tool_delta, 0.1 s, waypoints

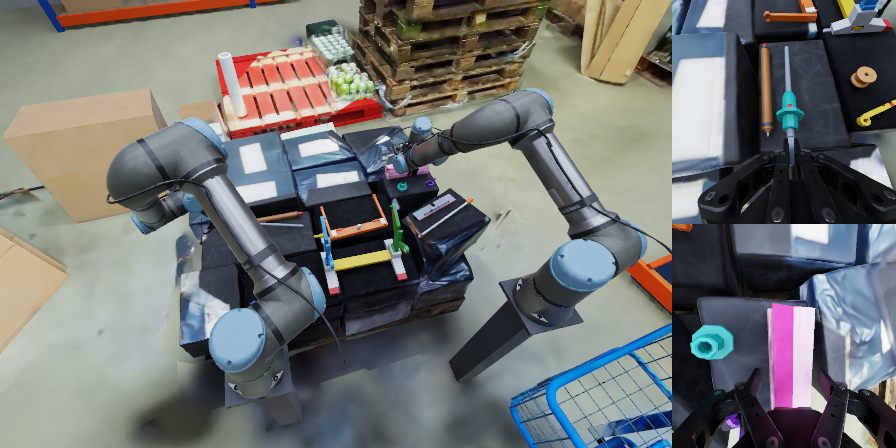R 327 1092 1166, -3 97 25, -19 -26 95, 85. L -438 1076 827, 43 90 6, 15 0 -99, 9. Camera 1146, -1 79 61, 100 1 0

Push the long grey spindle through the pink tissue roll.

R500502506500500500501 L500499500500501500491
